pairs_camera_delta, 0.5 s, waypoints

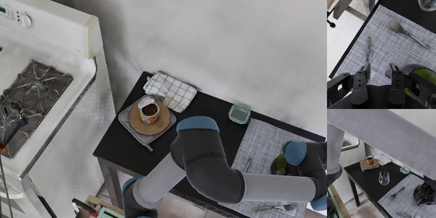R 461 280 1569, -35 53 77, -10 -84 53, 36. Camera 1615, 0 -55 -84

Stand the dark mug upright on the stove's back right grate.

position x=+18 y=-118 z=+61 rotation rx=+14.3 ry=+10.1 rz=-18.0
